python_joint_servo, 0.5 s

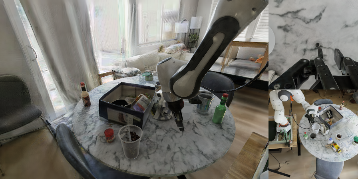R joints 1 9 7 -146 -15 139 -20, 373 27 44, -26 -19 -95, -63 77 2, 28. Camera 117 507 506, 71 -54 -45, -61 -79 -3
arm.servo_j([0.014, 0.163, 0.118, -2.552, -0.255, 2.423, -0.350])
arm.gripper.move(0.028)

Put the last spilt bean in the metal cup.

arm.servo_j([0.021, 0.204, 0.106, -2.513, -0.299, 2.409, -0.311])
